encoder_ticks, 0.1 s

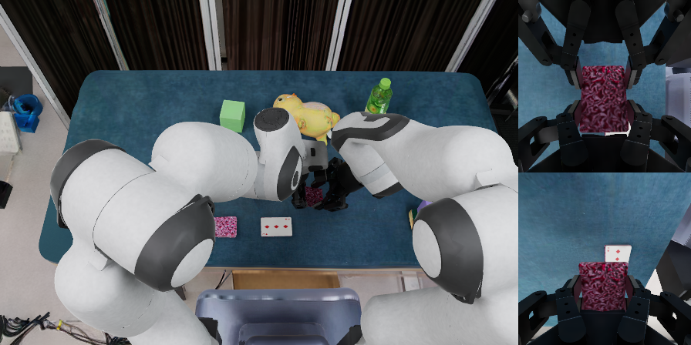R joints -1 -6 15 -156 62 139 3, 362 -76 139, -3 57 -82, -100 -6 0, 52. L joints -44 -4 7 -152 -28 155 30, 359 -34 149, 2 -26 -97, -100 -6 0, 52. Camera -165 51 1151, 50 2 -87, 5 -100 0
2033,1978,2217,269,2755,3626,2081,52,1551,2008,2127,322,1733,3816,2386,52

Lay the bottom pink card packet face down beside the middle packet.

2034,1978,2217,269,2755,3626,2081,44,1552,2007,2126,321,1733,3816,2386,40
